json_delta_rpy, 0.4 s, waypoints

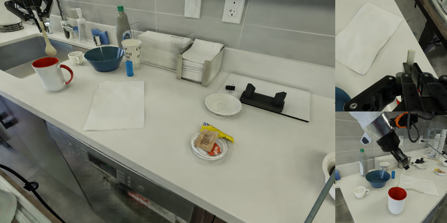R 401 233 231, -23 -59 -77, -92 38 -2, 10. Camera 66 -427 399, 67 40 -63, 51 -86 0

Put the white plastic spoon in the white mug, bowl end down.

{"arm": {"position": {"x": -15.0, "y": 23.5, "z": 3.6}, "rotation": {"roll": -2.6, "pitch": 2.3, "yaw": -0.2}, "grip": 0.00}}
